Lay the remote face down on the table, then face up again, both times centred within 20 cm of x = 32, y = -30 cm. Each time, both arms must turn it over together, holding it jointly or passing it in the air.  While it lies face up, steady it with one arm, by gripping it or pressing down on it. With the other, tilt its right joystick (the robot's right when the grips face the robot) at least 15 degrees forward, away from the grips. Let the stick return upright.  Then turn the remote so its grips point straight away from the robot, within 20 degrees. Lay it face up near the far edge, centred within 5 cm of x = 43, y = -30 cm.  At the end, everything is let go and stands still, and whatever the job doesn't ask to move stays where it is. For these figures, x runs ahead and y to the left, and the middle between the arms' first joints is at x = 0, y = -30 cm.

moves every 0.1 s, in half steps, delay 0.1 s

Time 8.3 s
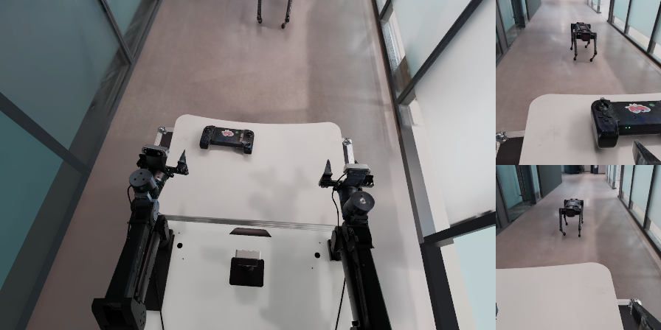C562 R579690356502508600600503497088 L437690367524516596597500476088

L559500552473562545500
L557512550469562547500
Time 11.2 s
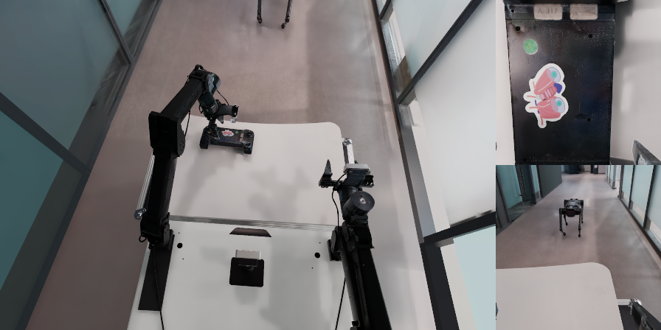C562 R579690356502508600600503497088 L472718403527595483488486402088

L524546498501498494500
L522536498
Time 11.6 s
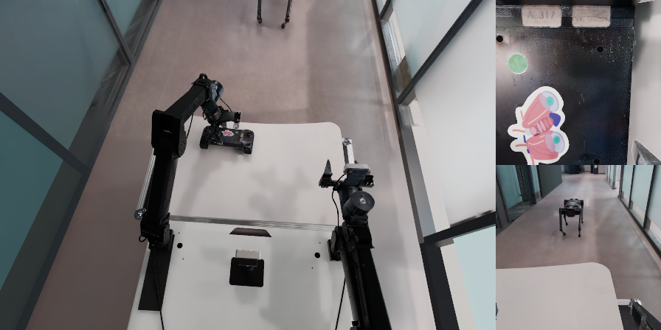C562 R579690356502508600600503497088 L475727403528594483488486402088

L512508501
L510502501
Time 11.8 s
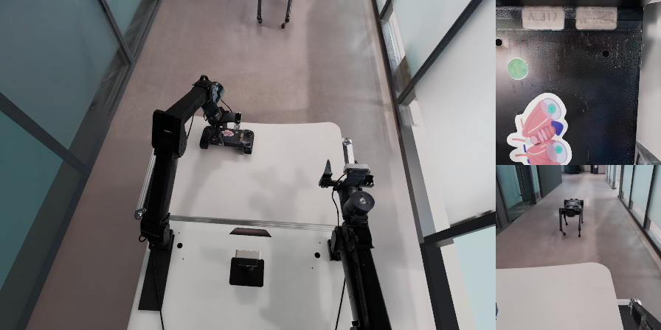C562 R579690356502508600600503497088 L475728403528595484488487402088

L506496501
L506496501500498496460
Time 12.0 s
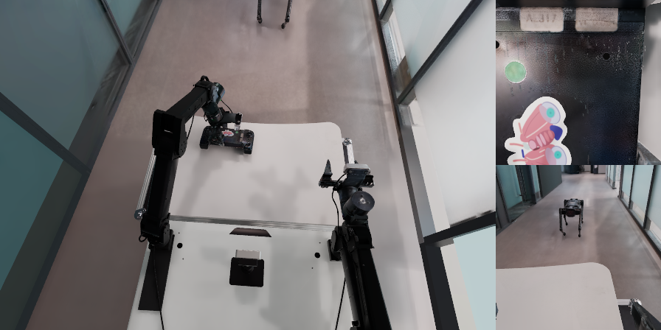C562 R579690356502508600600503497088 L475728403528595484488487402088

L506496501500498496460
L506496501500498496460
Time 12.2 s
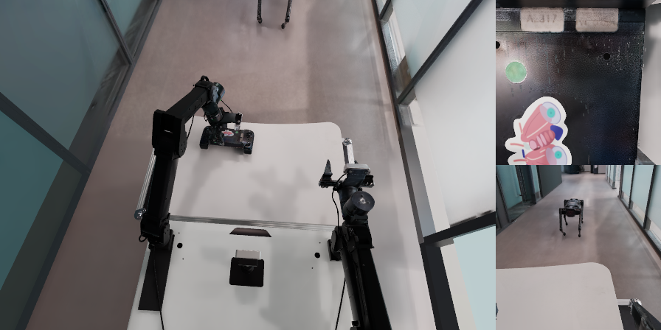C562 R579690356502508600600503497088 L476728403528595484488487402079

L506496501500498496460
L506496501500498496460
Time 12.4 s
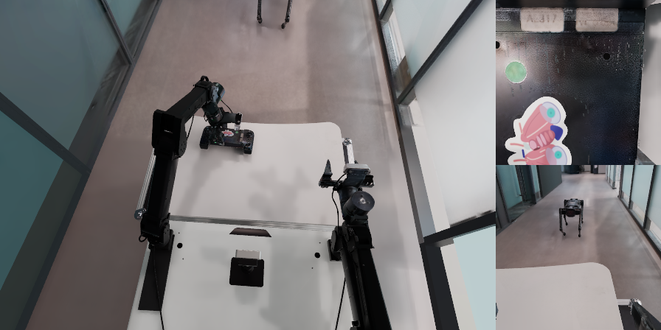C562 R579690356502508600600503497088 L476728403528595484488487402079

R491496507502488500500 L510474497501498494490
R480492514502476500500 L513450493499498490490
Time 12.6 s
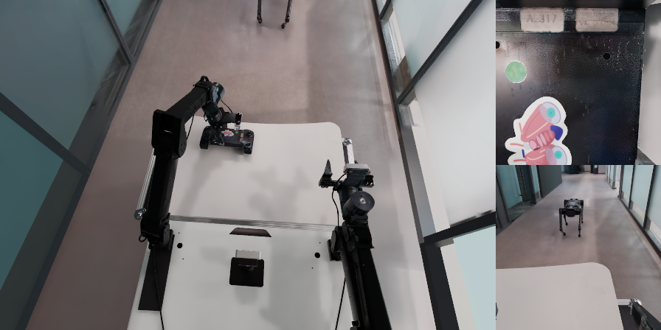C562 R579690356502508600600503498088 L476728403529595484489487401079

R458482522506456503500 L529416477499498472490
R443474526510442503500 L544392462499496454490
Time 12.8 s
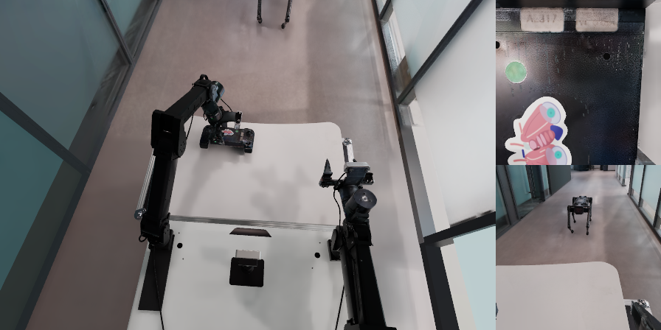C562 R577691358493510599600505506088 L476724402531594484489487401079

R431464527514432503500 L560392448498496439490
R425454526516428504500 L566404446499496432490
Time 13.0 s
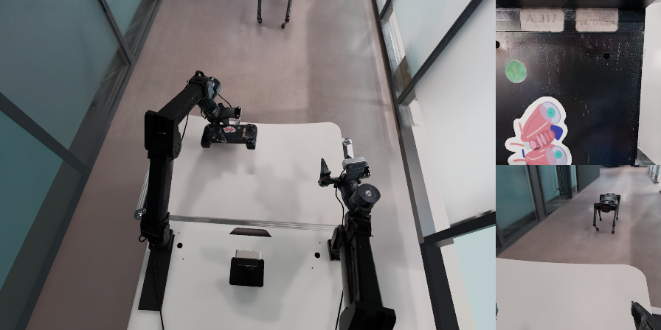C562 R572691361475510596597507524088 L480714397544588484489488401079

R419450524518426504500 L568416447501494428490
R418454520518428502500 L572418449502494426490
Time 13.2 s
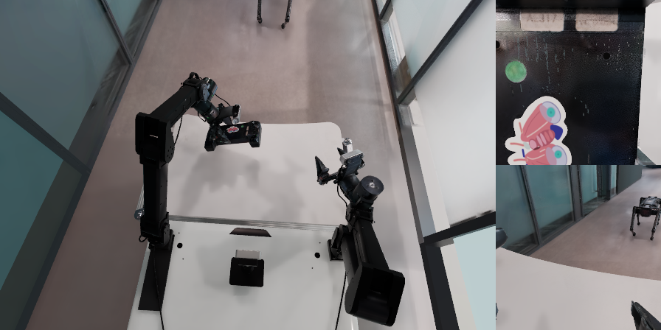C562 R565688364453507588588509546088 L485707391561578485489489401079

R414460513516428502500 L573418451502494426490
R410464511514430503500 L573418451502496424490
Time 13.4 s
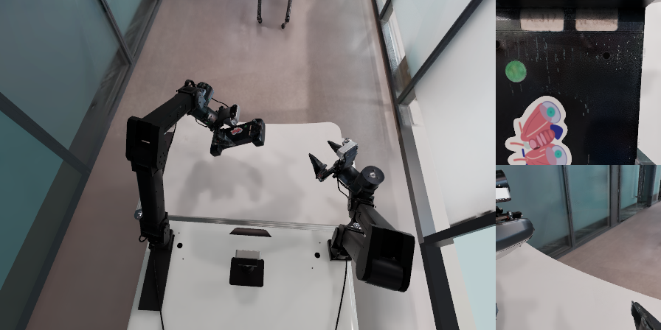C562 R558685367434503575575508565088 L490702386575565487490491401079

R405468506512430503500 L574418449502496422490
R401470504512430503500 L572416449504498422490
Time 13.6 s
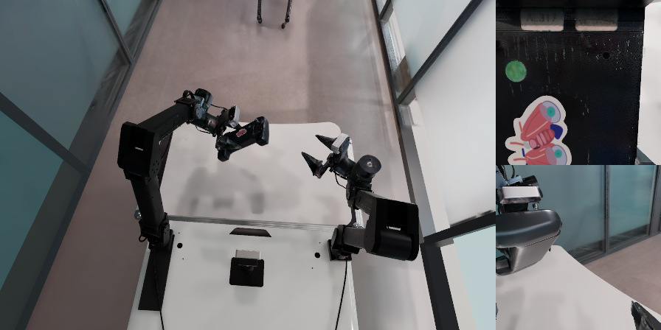C562 R549682369419499558558507581088 L496698381587548490492493401079

R400474498510434503500 L567418453506498424490
R398478494506438505500 L561420454506500426490
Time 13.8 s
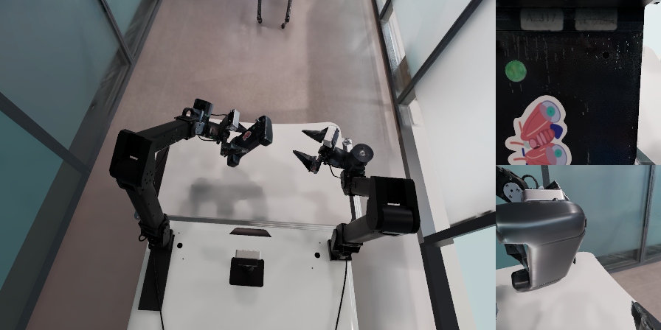C562 R539680369408496538538504593088 L502694375596528493495494400079

R416482491504450502500 L546430465508500441490
R437486491502462502500 L533438473509500453490
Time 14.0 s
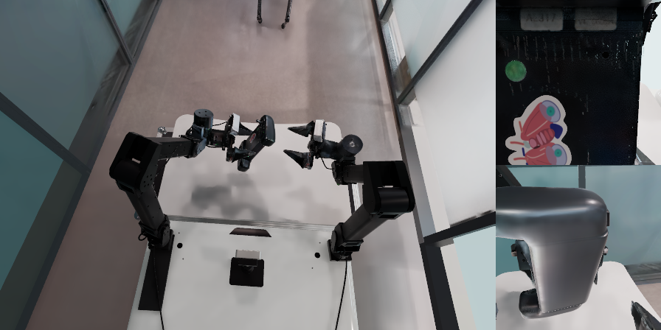C562 R529678369402495519519503598088 L507689371599508494494494400079

R468492495502480500500 L517460490507498473490
R488496497500494500500 L506474505507496487490
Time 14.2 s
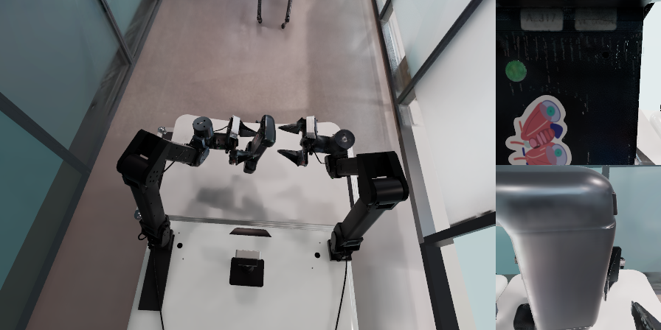C562 R524677369400494508508502600088 L510686368600497492492495400079

R500498498 L501482510507494493490
L501486510507494495490
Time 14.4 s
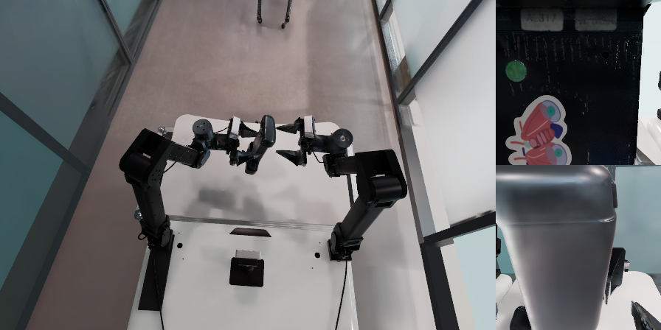C562 R523677368400494506506502600088 L511685367599494491491495400079

L501486510509494495490
L501488510506494497490
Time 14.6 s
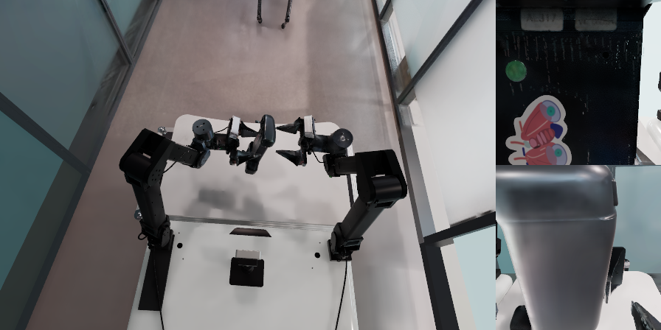C562 R523677368400494506506502600088 L511684367599494491491496400079

L501490510506496497490
L501492506504496496490
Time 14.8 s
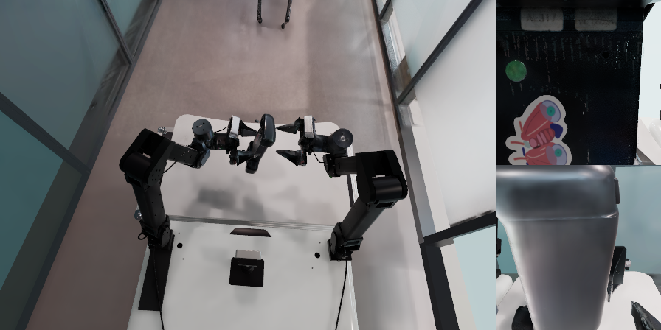C562 R523677368400494506506502600088 L511684367599493492492497400079

L500496504
hold
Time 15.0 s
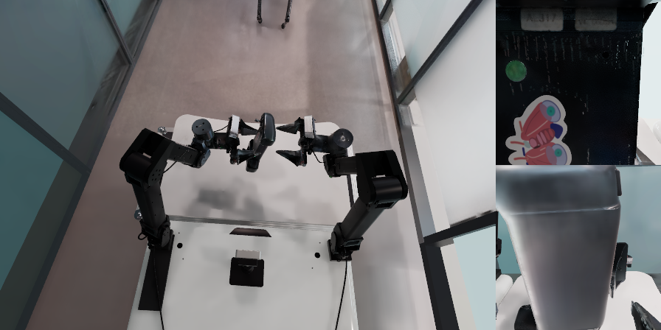C562 R523677368400494506506502600088 L511683368599492493493499400079

hold
hold
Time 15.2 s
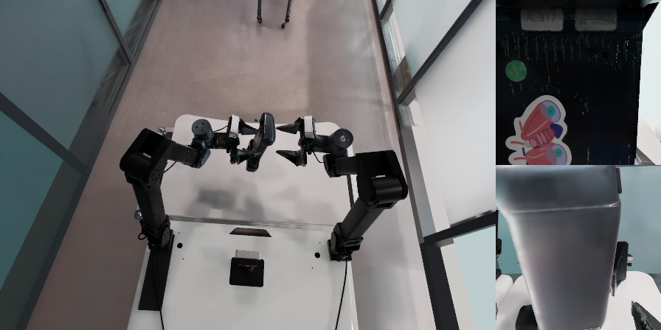C562 R523677368400494506506502600088 L511683368599492494494499400079

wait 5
R488494501
R476490502502500498500
R468490503
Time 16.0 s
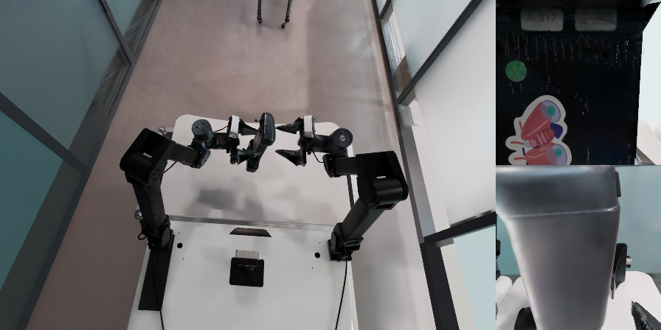C562 R522676368400494506506503600088 L511683368599492494494499400079

R467494505
R455496505
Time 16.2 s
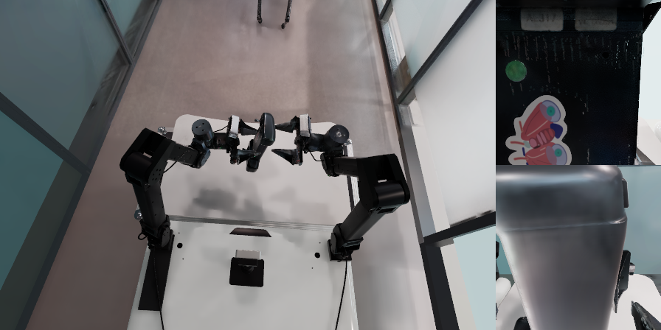C562 R519675368400495506506502600088 L511683368599492494494499400079

R443494504
R451496505
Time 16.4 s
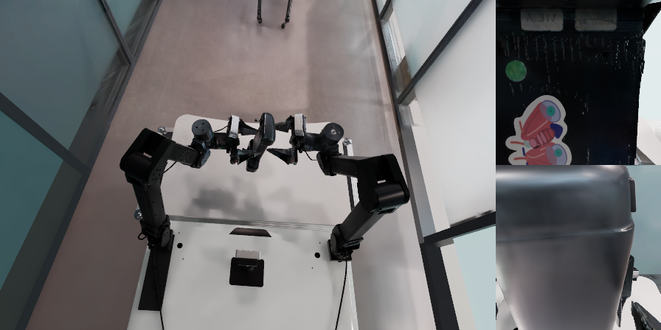C562 R514675369400495506506502600088 L511683368599492494494499400079

R467498505
R481500504
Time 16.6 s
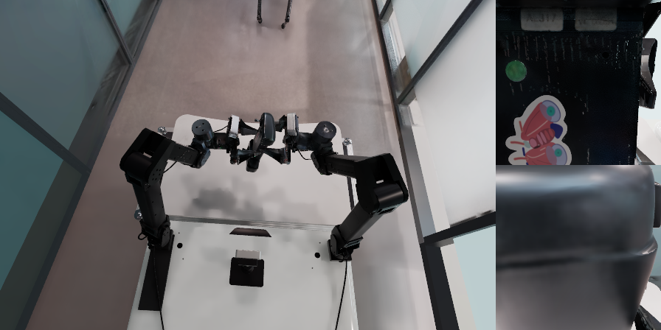C562 R509674369400495506506502600088 L511683368599492494494499400079

R486502503
R494500501
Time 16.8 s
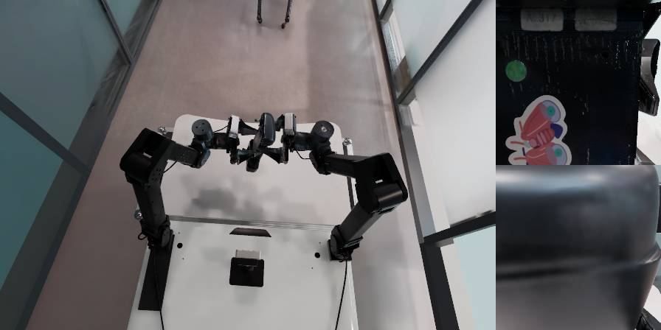C562 R508674369400495507507502600088 L511683368599492494494499400079

R502500500
R502500500500498500460
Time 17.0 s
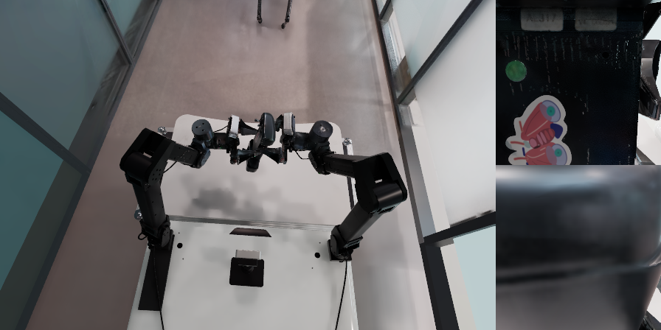C562 R508674369400495507507502600088 L511683368599492494494499400079

R500500500502498500460
R500500498502496500460
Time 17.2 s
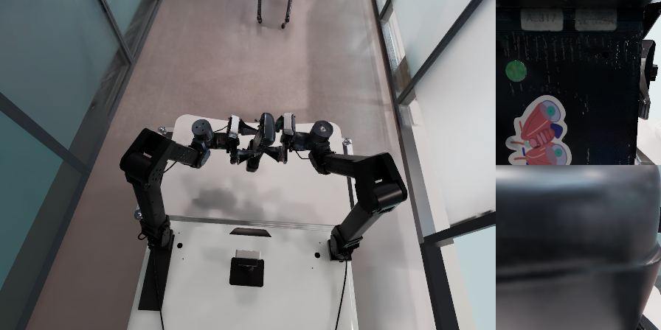C562 R508674369400495507507502600079 L511683368599492494494499400079

R500500498502496500460
R500498498502498500460
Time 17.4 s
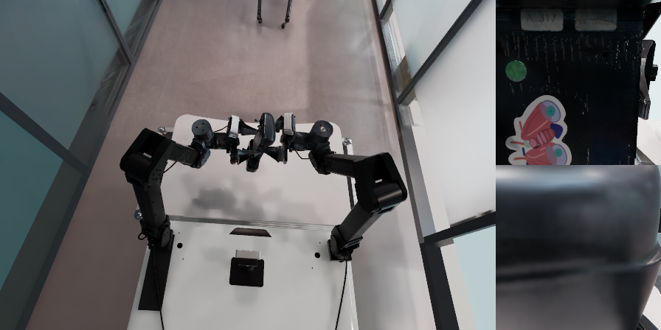C562 R508675369400495507507502600079 L511683368600492494494499400079

hold
hold
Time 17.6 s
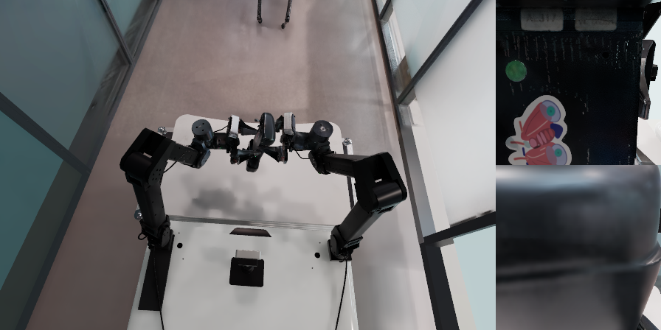C562 R508675369400495507507502600079 L511683368600492494494499400079

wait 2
L500498498500502500514
L500498498500502500509
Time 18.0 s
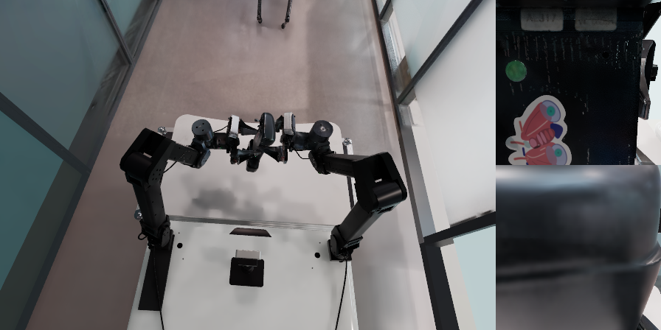C562 R508675369400495507507502600079 L511683368600492494494499400079

L500500498500502500508
R498496502 L500508498
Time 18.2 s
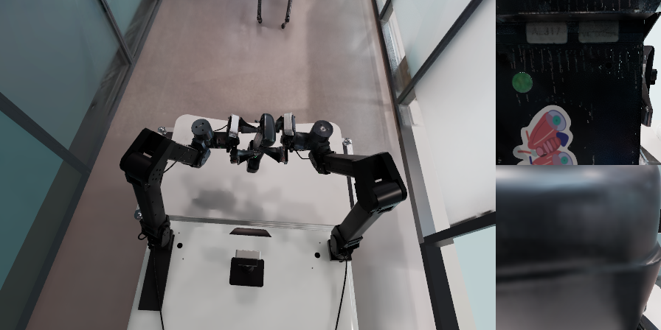C562 R508675369400496505505502600079 L511682368599491494494501400086

R500496504 L500508498
R500496504 L500508500
